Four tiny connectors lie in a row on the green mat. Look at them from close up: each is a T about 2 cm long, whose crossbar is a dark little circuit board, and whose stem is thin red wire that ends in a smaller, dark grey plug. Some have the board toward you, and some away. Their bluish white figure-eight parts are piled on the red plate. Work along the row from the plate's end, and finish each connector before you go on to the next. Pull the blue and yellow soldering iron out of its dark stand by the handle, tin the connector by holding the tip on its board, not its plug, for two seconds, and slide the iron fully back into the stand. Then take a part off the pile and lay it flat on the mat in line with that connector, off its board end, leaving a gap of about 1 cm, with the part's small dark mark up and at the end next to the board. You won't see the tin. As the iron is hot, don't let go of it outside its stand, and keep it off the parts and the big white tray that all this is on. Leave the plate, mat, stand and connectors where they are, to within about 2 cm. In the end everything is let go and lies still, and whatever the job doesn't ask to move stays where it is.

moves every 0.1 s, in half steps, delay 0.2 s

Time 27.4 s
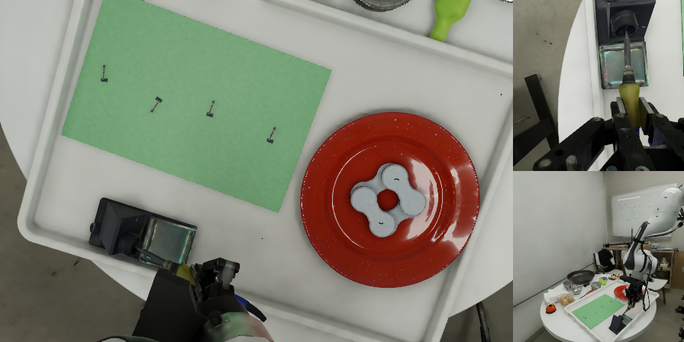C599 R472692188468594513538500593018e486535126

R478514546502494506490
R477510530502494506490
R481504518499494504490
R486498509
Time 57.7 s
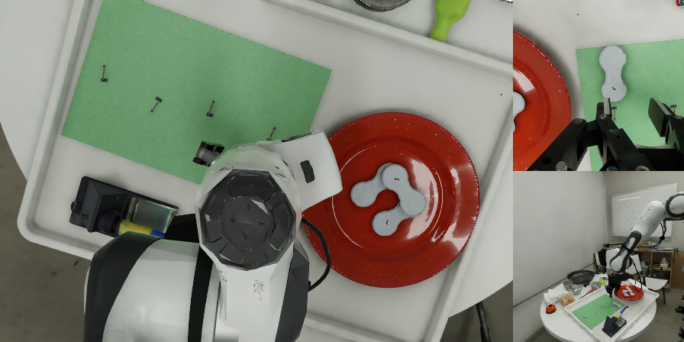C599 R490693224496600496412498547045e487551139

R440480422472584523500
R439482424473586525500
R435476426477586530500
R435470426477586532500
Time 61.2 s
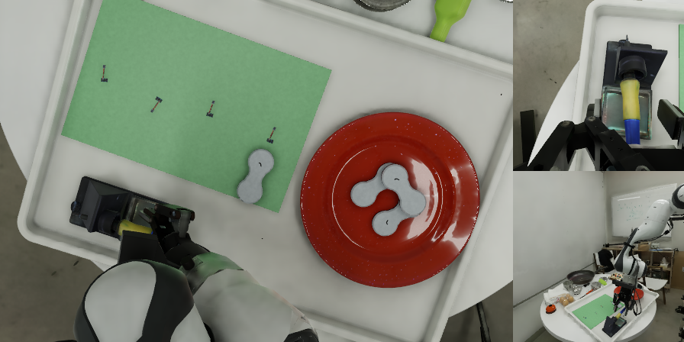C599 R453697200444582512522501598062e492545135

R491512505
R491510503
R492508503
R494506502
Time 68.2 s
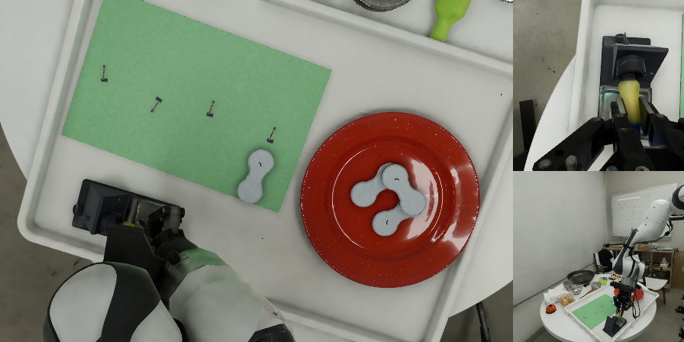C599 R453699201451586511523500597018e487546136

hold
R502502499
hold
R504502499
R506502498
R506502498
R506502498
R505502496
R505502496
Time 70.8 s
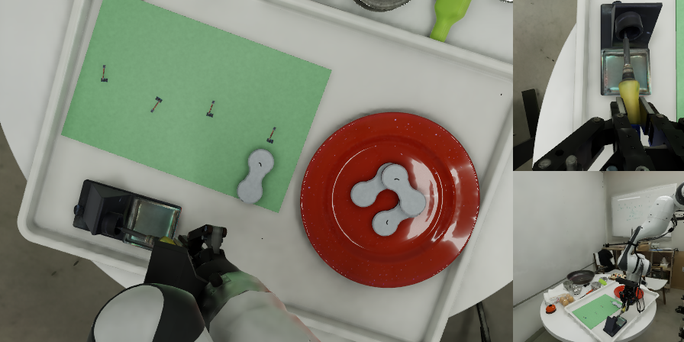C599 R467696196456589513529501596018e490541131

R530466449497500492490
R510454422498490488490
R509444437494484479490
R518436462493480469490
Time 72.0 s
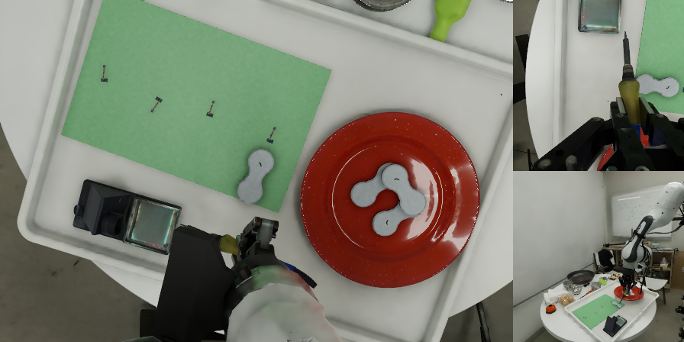C599 R490681203483598505524499597018e484533123

R555546640492498477490
R542552627493498479490
R517562600492496484490
R497570575493496488490
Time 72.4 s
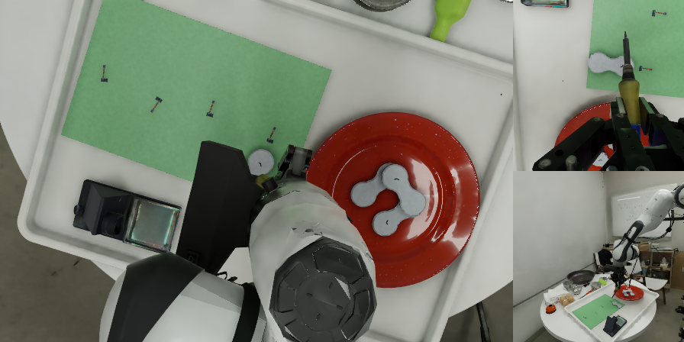C599 R500682222494600503524499597018e482542133

R487564552495496491490
R486554537496496495490
R491540527497496497490
R495528521
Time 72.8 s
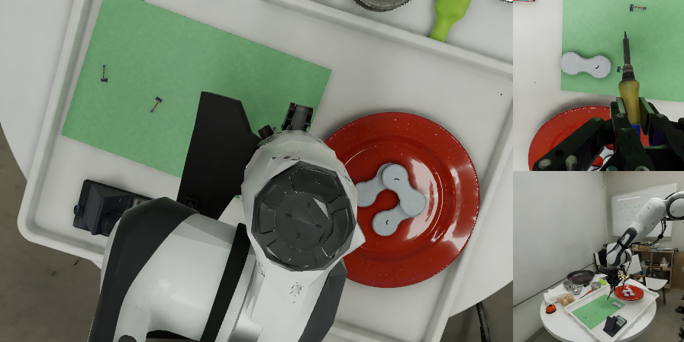C599 R501688230498600501524499597018e480551139

R496522518
R495522517
R495522517
R495524515
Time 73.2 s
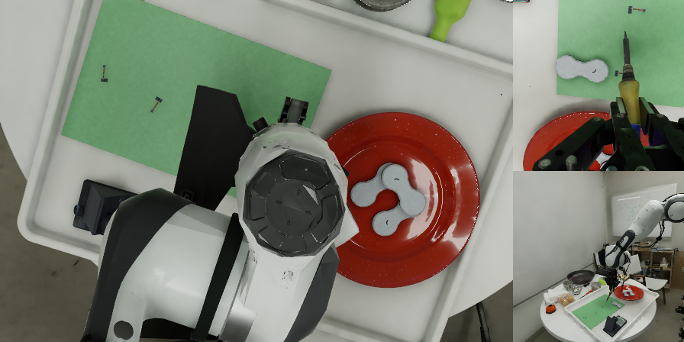C599 R500690231499600501524499597018e479553141

R495524515
R493524515
R493524515
R493524515
R494522513
R494522513
R494520513
R495516510
R496508508
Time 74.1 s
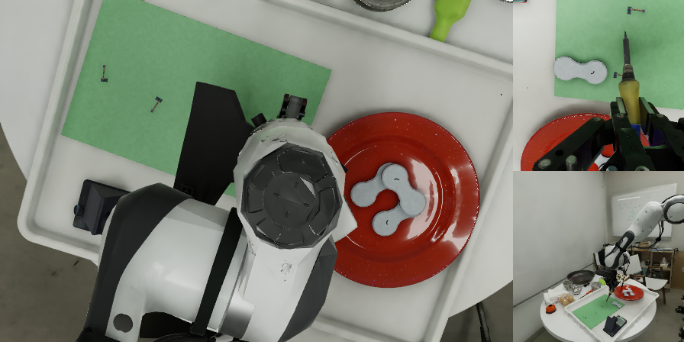C599 R500692232499600500523500597018e479555141

hold
R500496500
R501494497
R502494495
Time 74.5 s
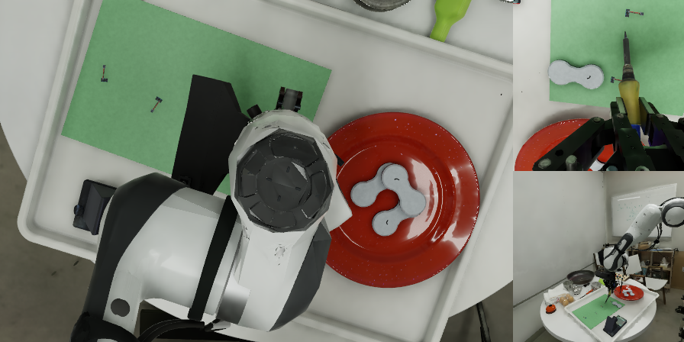C599 R499694234500600500523500597018e478557143

R502494495
R502496495
R502496495
R501496496
R501496496
R500496494
R500496494
R500496494
R500496494
R500496494
R499498496
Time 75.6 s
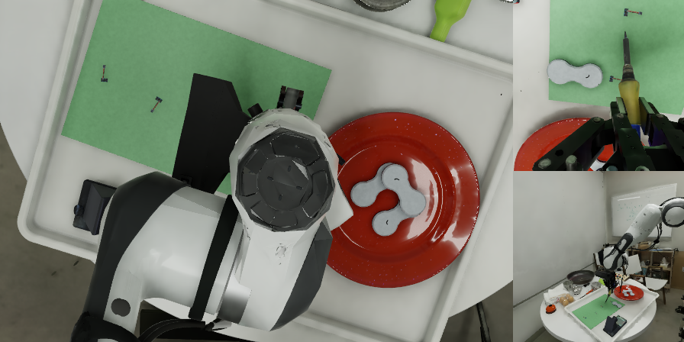C599 R499693234500600500523500597018e478557143

hold
hold
hold
hold
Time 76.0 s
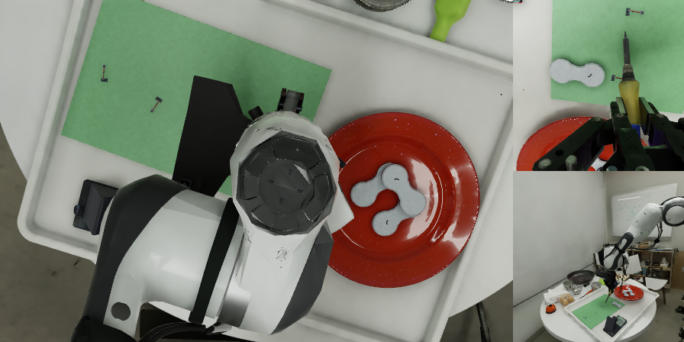C599 R499693233500600500523500597018e478557142

hold
R495504504
R489506506
R484508510
R481512511
R483512512
R484512514
R483514519
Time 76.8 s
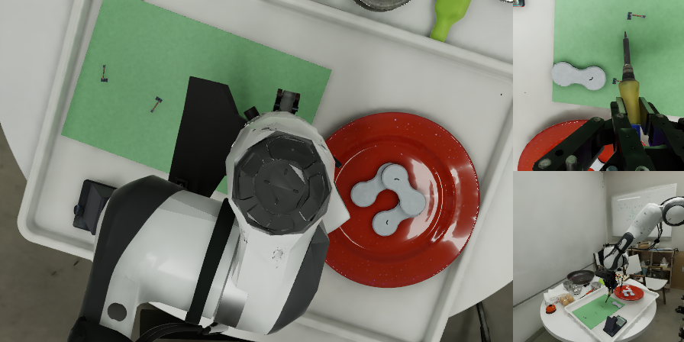C599 R498693233499600499522501597018e478557142

R485516518
R488516519
R490518520
R492518520
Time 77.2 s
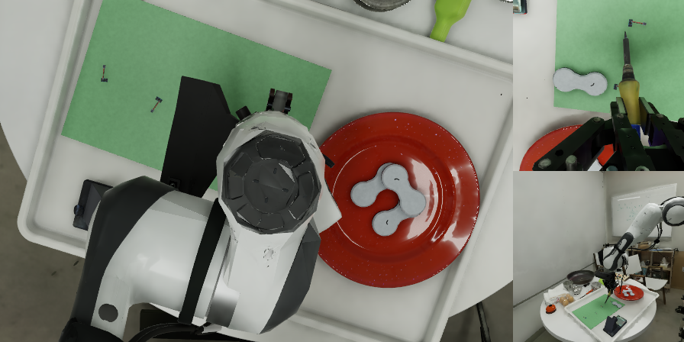C599 R496693233499600499522501597018e478557142

R495518521
R497520520
R497520520
R497520520
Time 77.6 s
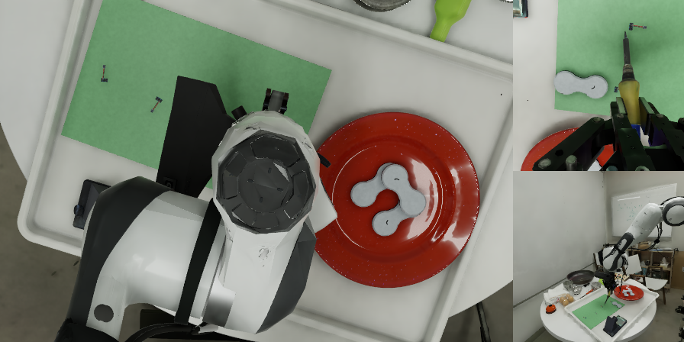C599 R495693233499600499523501597018e477557142

R497520520
R497518520
R498514513
R499508509
R501500504
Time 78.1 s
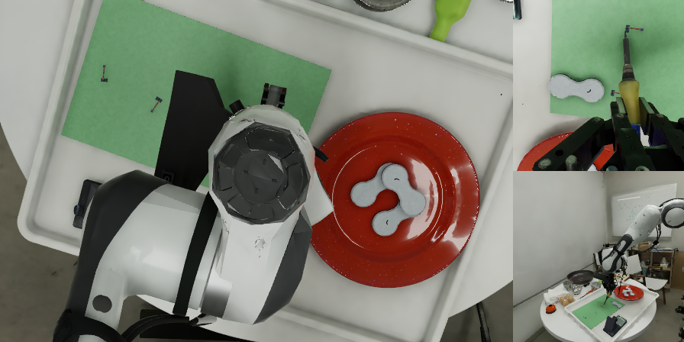C599 R494695235499600500523501597018e477559143

R503496501
R502494499
R503494497
R502496495
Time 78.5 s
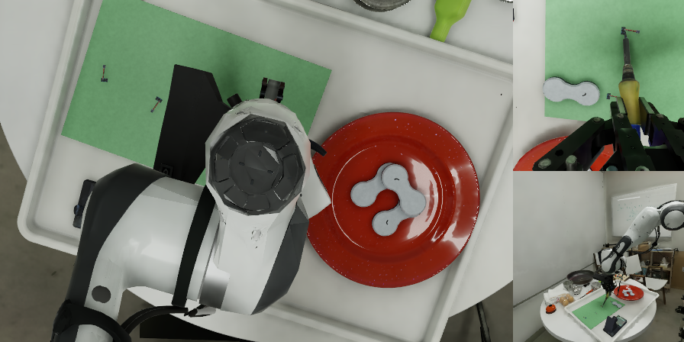C599 R494697236500600500522500597018e477561144

R502496495
R502496493
R500496494
R498496494
R498496494
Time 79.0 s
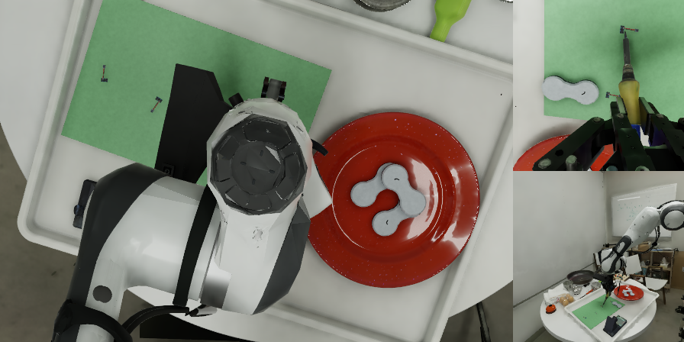C599 R495696236500600500523500597018e477561144

R498496494
R499496496
R499496496
R499496496
R499496496
R499498496
R499500496
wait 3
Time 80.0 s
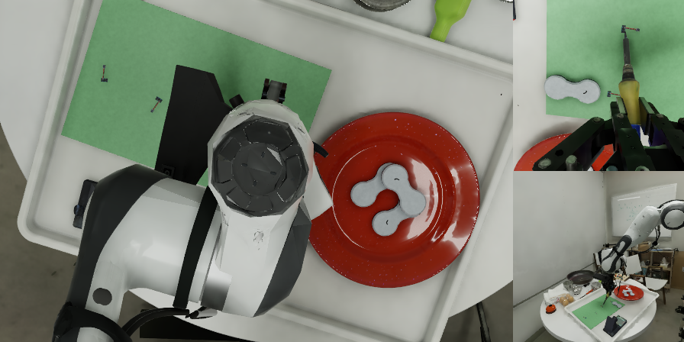C599 R495696236500600500523500597018e477560144

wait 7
R501502502
hold
R501504502
R501504502
R499504503
R499506503
R499506503
R499506503
R499508503
R499508503
R499508503
R499508503
R499508503
R499508503
R499506503
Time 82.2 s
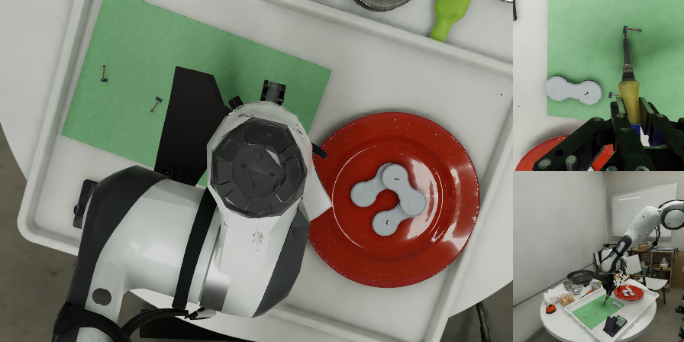C599 R494696235500600500523500597018e476560144

R499502503
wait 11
R501502502
hold
hold
hold
hold
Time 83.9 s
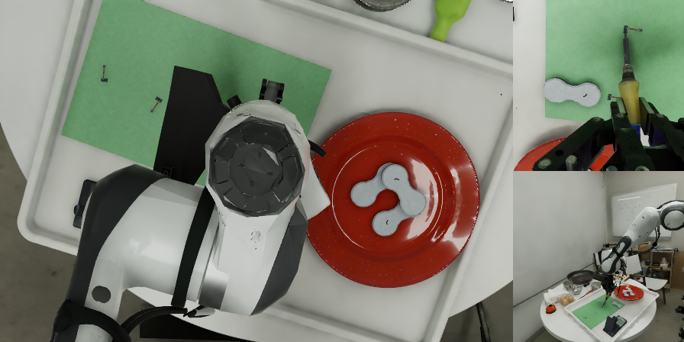C599 R494697236500600500523500597018e476560144

hold
hold
hold
hold
R501502497
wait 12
R504488499
R508478497
R512454481501498502490
R515430465502500506490
R494430424503502514490
R471434383506504521490
R447446353507506525490
R435454336509506526490
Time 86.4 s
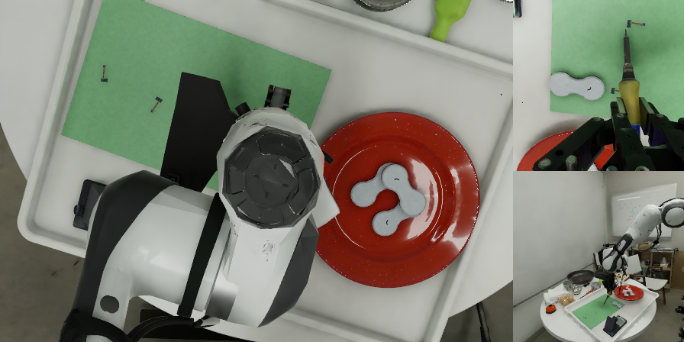C599 R495694233497600500523501597018e478557142

R432458329511506526490
R433458326513506525490
R440456328513508525490
R447456328514508522490
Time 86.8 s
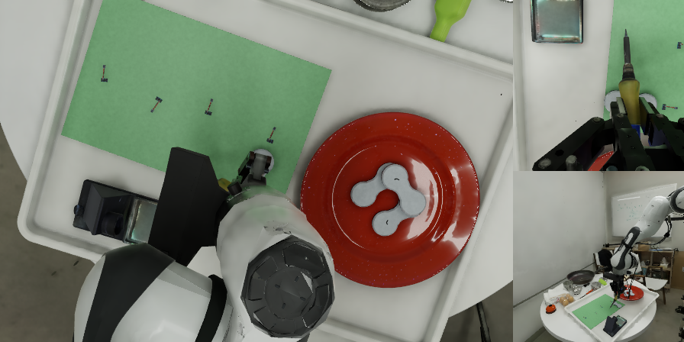C599 R485693214482598503527502596018e481544134

R459468362514506521490
R470482394513506519490
R493496462510502511490
R510510516508500504490
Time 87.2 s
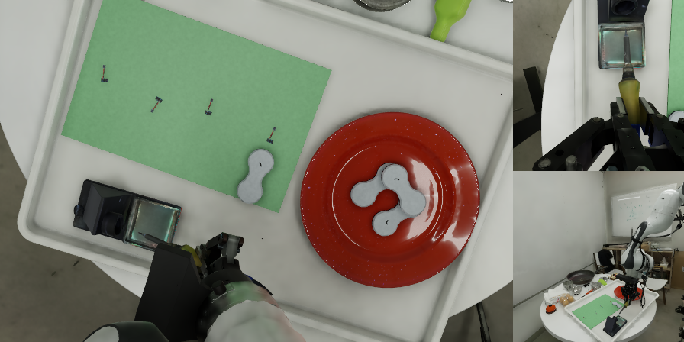C599 R473691193467594510531501595018e487536127

R506514540
R489520546504498499490
R484520533502496499490
R487516522
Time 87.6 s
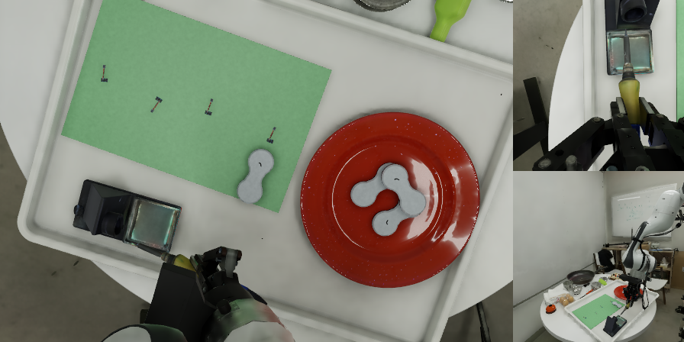C599 R471692193462592513532500595018e490536127

R496510512
R501504508
R504500505
R503500503
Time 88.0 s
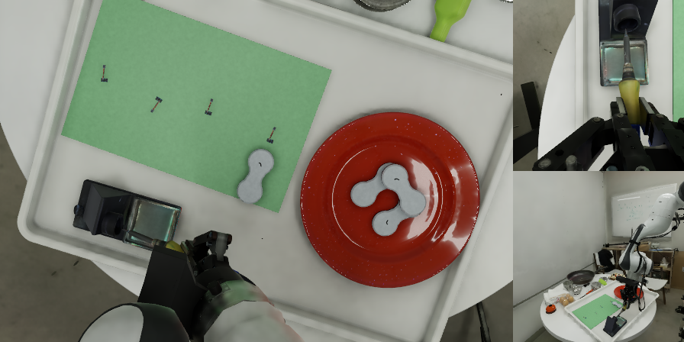C599 R469694196461591513531500595018e490539130

R503500501
hold
R504500501501498496490
R505500502
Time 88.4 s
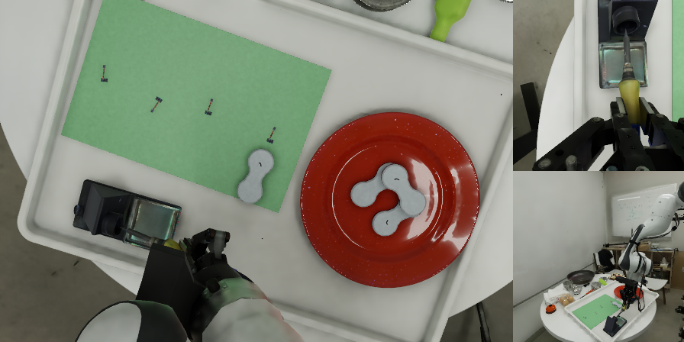C599 R468694196461591513531500595018e490539130

R505500502
R507500502
R507500502
R508500499
R506500500
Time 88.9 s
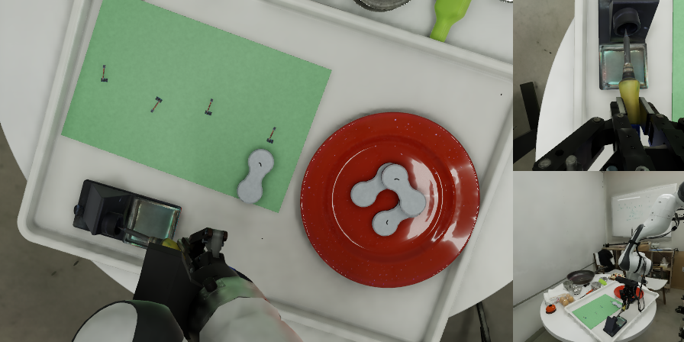C599 R468694196461591513530499595018e490539130

R504500499
hold
hold
hold
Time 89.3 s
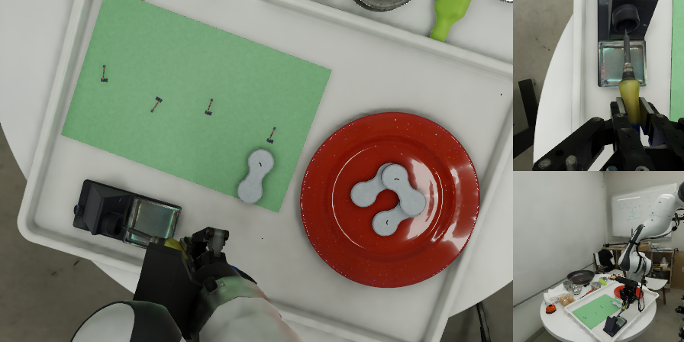C599 R469694196462592513530499596018e490539130

hold
R496500499501498502490
R492502501
R488504502
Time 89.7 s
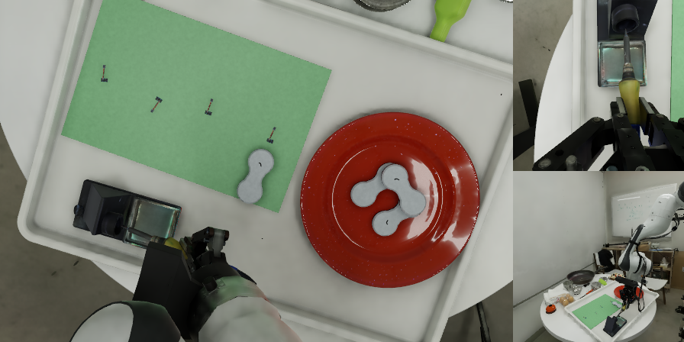C599 R468695196463592513530499595018e489539130

R482506504
R481506505501496502490
R479506506
R483506506
R488504507
R490504508
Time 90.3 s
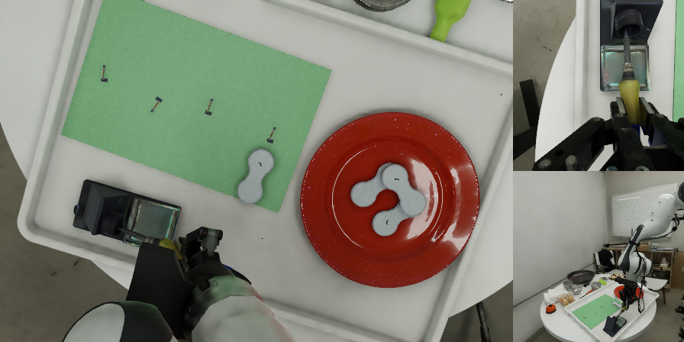C599 R467695196462592512529499596018e489540130

R492504507
R492504507
R492504507
R491504505501498502490
R491502505
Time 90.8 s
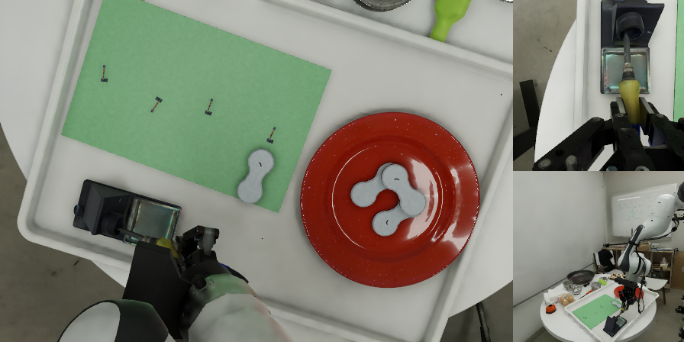C599 R466695197462592512528499596018e488540131

R495502504
hold
hold
hold
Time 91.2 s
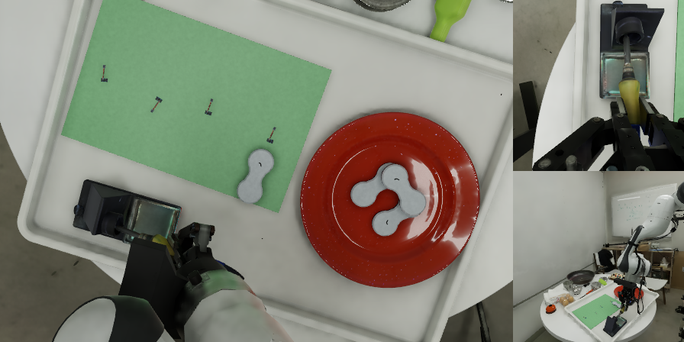C599 R464696197462592512528499596018e488541131

hold
hold
hold
hold
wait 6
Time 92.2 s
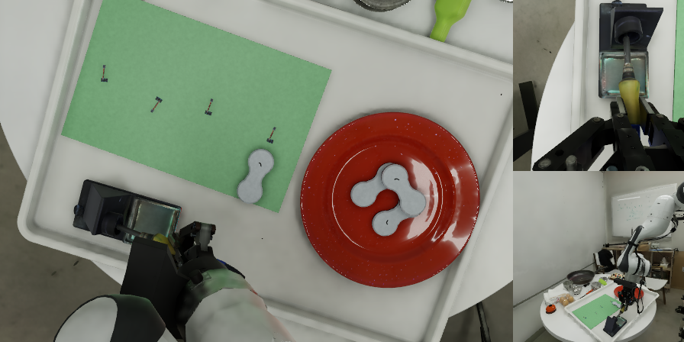C599 R465696198461591512528499596018e488541132

R496500499
R491500499
R487502500501498502490
R484504502
R484506504
R485508505501498502490
R488508509
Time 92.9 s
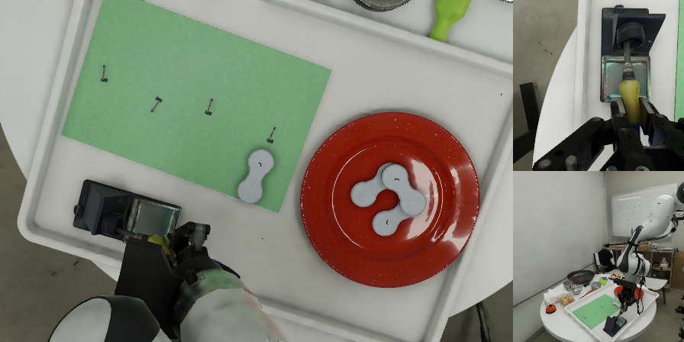C599 R463696197461591512527499596018e488541132

R486508509
R486508507501498502490
R486508507
R489508506
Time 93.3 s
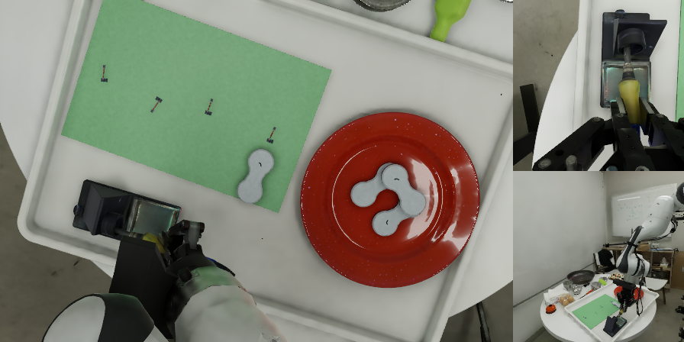C599 R461696198460591511526499596018e488541132

R493506505
R495506504
R497504503
R497504503
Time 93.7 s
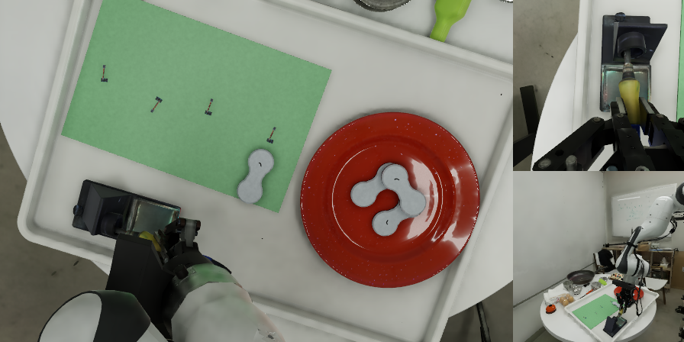C599 R460696198459591511526500597018e488542133

R497504503
R497504503
hold
hold
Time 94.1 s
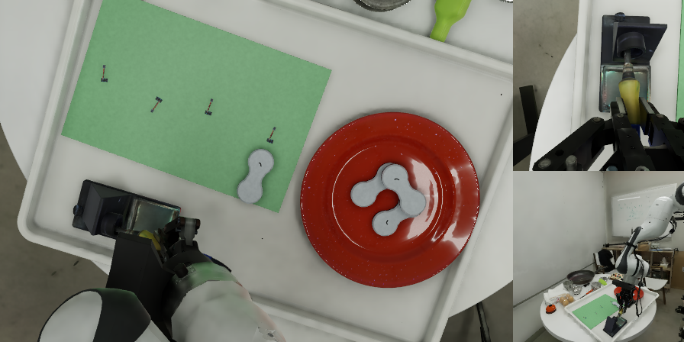C599 R460697199459591511525499597018e488542133

hold
hold
hold
hold
